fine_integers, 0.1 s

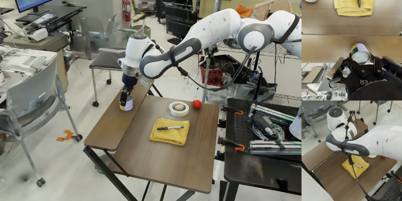R 831 72 166, 22 2 -97, -9 100 0, 65. Camera 393 1059 882, 25 -80 -55, -95 -30 0
83058,7178,16563,-1259,29136,191,6547

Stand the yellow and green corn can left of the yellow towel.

82893,7131,16381,-1248,29036,226,2564
